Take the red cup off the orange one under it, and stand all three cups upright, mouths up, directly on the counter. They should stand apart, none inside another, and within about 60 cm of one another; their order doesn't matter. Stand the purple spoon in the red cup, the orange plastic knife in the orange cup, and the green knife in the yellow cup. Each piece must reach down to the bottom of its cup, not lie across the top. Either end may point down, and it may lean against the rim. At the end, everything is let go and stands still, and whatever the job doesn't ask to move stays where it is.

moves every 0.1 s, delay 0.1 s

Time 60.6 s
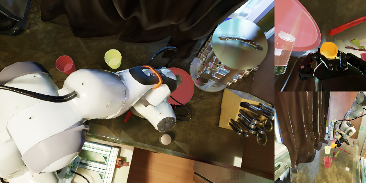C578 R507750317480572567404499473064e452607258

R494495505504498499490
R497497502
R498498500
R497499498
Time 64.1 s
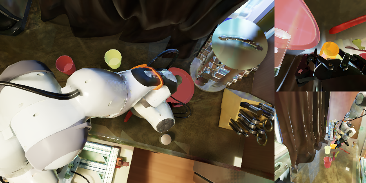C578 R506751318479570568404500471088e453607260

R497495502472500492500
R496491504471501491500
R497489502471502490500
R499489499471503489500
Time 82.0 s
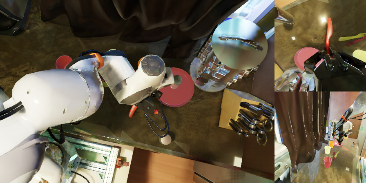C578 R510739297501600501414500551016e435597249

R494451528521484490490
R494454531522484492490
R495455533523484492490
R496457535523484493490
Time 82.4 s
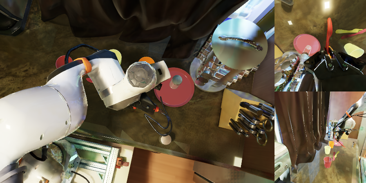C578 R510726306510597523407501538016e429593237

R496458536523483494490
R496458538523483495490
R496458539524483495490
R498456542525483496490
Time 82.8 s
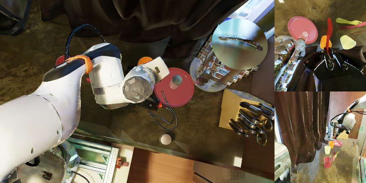C578 R509716316511589545403500523016e428592231

R500454545526482496490
R501454547526482498490
R499454549527481500490e511502498
R500463541524483501490e508501507
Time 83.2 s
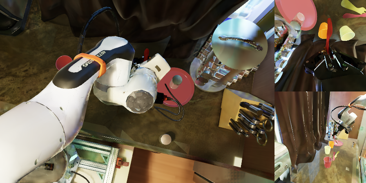C578 R508708326506576565400501509016e430593227

R502472533520486500490
R504483525516488500490
R504489523514489500490
R504491520511491499490
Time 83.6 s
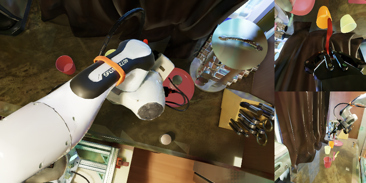C578 R507702333497561579400499497016e432593229

R506490517508493499490
R505489515505495499490
R504487514504496499490
R503486513504496499490
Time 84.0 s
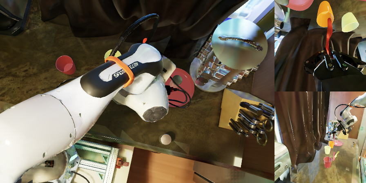C578 R508703335495559581400500494016e432593233

R503486512504496500490
R503488509504497500490
R503493505
R501498502
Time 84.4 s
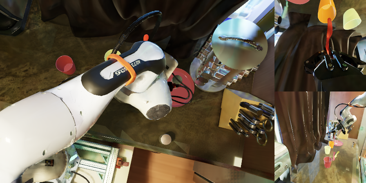C578 R509700337493556583400500491016e432593234

hold
R498502500
hold
hold
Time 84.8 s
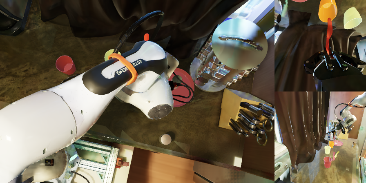C578 R509700338492556583400500491016e432594235

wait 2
R500512498
R500524497501500500490
R500537496502500500490
R500547494
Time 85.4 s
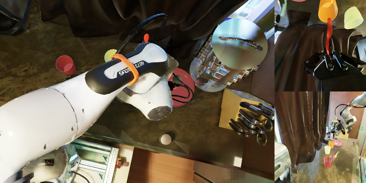C578 R509703338492553585400500491016e432594240

R501550494500500500490
R502550494
R503545494499499500490
R503540494
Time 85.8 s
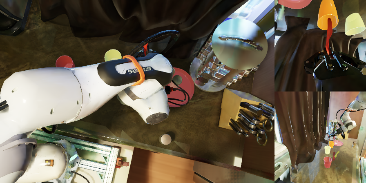C578 R508715337492551586400501491016e432597254

R503530496
R503522498
R502513500499500501526
R501507500500500501526
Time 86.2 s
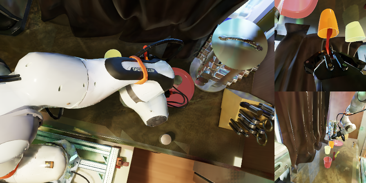C578 R508722336492552585400501490016e433601263

R501504500500500501526
R500503499500500501517
R500503499500501501508
R500503499
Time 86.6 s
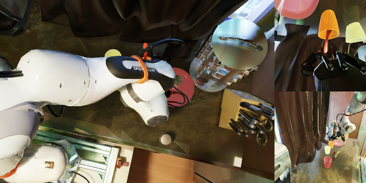C578 R509722336492552585400501490042e433601264

R499503499
R499502499
hold
hold
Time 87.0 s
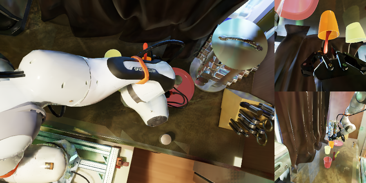C578 R509723336492551585400500491042e434602264

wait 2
R501490491
R501479483
R496471475496496500500
R490463470493492500500
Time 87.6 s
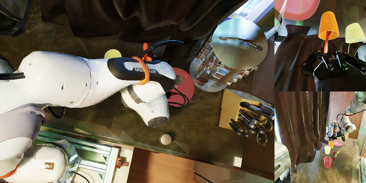C578 R510722334492553585401501490042e434601262

R476466474489488499500
R464471480487485499500
R455482486486483498500
R451490490485482497500
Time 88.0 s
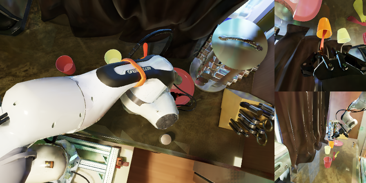C578 R504714326480565573404501473042e433595244

R450497491484481495500
R452502492484481494500
R454504492484481492500
R457506490484482491500
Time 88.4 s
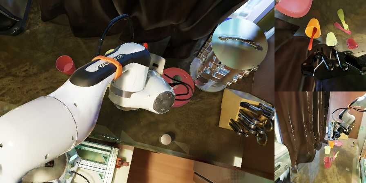C578 R492715324471576557411500455042e432593232

R459507489485482489500
R460507488486482489500
R460508488486482488500
R460508488487482487500
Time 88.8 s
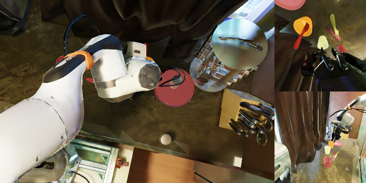C578 R479717321469587537423499436042e430593228

R461509489488482486500
R461510489489482485500
R462511489489482484500
R463513488490482483500
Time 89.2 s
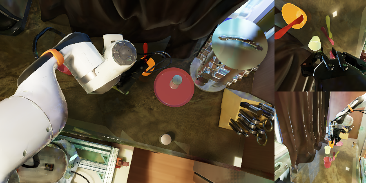C578 R467721319475595518438498421042e427592226

R464515489492482483500
R465517489493482482500
R468520490494482482500
R470522490494482482500
